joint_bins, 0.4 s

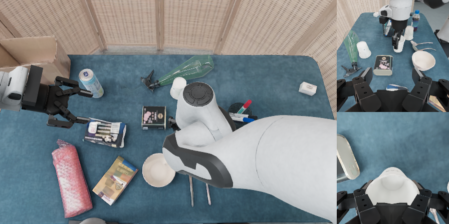R joints -1 4 28 -153 -5 156 2, 373 -54 75, 1 -1 -100, -26 -96 0, 64. L joints 2 -15 25 -146 -45 103 89, 381 248 262, 7 -82 -57, -100 -8 -1, 70. Camera 148 10 848, 37 0 -93, 5 -100 1

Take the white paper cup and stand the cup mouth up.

129 136 125 129 119 134 134 192 128 128 128 128 128 128 128 211
